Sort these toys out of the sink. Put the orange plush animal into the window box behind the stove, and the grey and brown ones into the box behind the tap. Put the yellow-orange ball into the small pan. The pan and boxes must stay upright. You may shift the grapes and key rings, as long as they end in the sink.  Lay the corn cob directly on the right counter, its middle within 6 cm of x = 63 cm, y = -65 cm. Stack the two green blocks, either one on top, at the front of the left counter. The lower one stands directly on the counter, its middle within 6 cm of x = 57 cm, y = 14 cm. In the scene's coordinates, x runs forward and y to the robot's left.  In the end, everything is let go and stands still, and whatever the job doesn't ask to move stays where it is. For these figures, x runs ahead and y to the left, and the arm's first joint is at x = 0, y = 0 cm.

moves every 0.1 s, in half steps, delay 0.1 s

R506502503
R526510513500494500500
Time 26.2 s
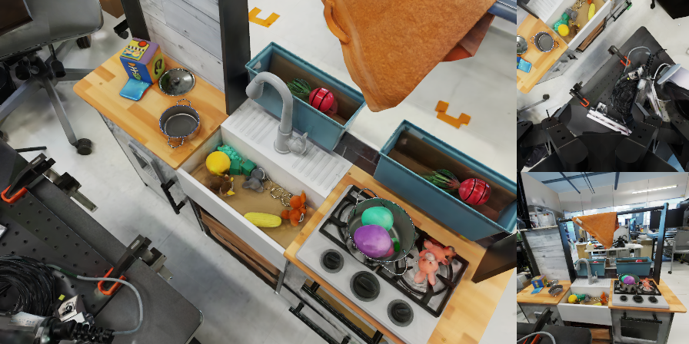C563 R422573303500600498513498401085

R555522526500488500500
R584540541500480500500
R607556553501474502500
R626576561501470502500
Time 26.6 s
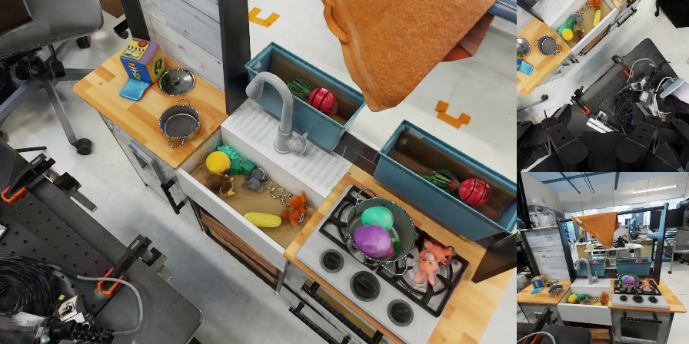C563 R433578308500600498521498402085

R636596566501466502500
R642620568500464500500
R641640566500462500500
R634658563501460502500
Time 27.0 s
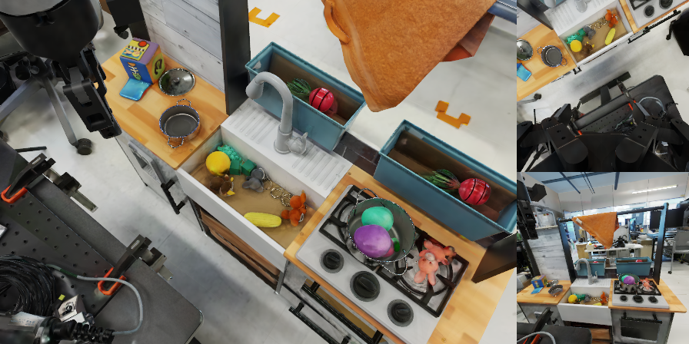C563 R458596320500600499541499409085

R622672558501460502500
R606680551501462502500
R590682542500464500500
R571674535500468500500
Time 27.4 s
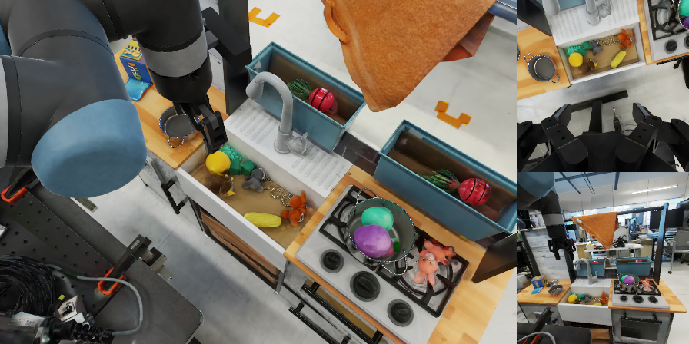C563 R480626330500600500562499422085

R555660526501472502500
R538636517501476502500
R523606512501482502500
R510566506498488501500
